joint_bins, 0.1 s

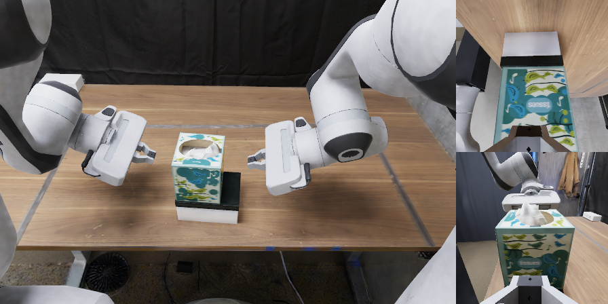R joints 46 7 -42 -149 90 111 -106, 412 -67 186, 9 92 -39, 100 -10 -1, 0. L joints -1 14 13 -136 -65 99 18, 433 177 182, -9 -91 -40, 99 -10 2, 0. Camera -103 17 715, 72 -3 -69, -2 -100 3

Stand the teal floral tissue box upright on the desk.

128 128 128 128 128 128 128 0 128 128 128 128 128 128 128 0
